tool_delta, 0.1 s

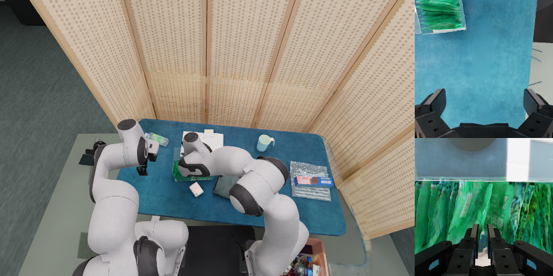R -67 1130 570, 0 100 1, 100 0 6, 9. L -284 928 475, 2 100 -2, -8 -1 -100, 85. Camera 1233, 1 82 57, 100 -2 0

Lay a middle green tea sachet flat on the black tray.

R498502442499499500491 L500500500
